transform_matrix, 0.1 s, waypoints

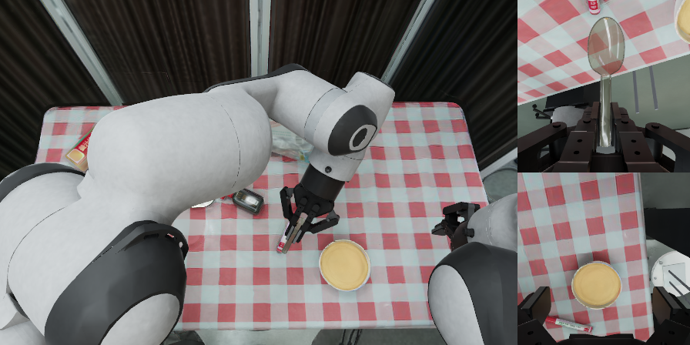R 327 -241 297, -1 1 -100, -100 0 1, 85. L 367 -12 165, -67 28 -69, -38 -93 -1, 8. Camera 201 36 882, 37 6 -93, 15 -99 0
right matrix: 0.000 -1.000 -0.007 0.327 -1.000 -0.001 0.015 -0.241 -0.015 0.007 -1.000 0.297; gripper: 0.085
left matrix: 0.639 -0.376 -0.671 0.367 -0.255 -0.927 0.277 -0.012 -0.726 -0.006 -0.688 0.165; gripper: 0.008

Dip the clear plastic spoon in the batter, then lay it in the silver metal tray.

left matrix: 0.687 -0.413 -0.598 0.371 -0.309 -0.911 0.274 0.029 -0.658 -0.003 -0.753 0.155; gripper: 0.000
